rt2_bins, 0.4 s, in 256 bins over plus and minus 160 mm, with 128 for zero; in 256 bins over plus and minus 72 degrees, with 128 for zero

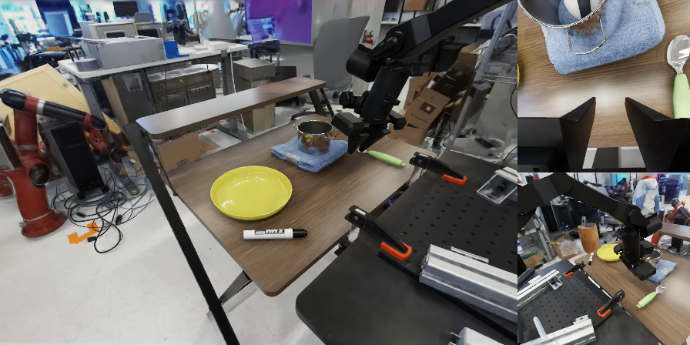R 485 -63 66, 19 12 -97, -19 -97 -16, 35. Camera 210 459 371, 66 -51 -56, -63 -77 -4

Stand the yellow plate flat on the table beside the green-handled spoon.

0 151 215 131 148 136 107 149
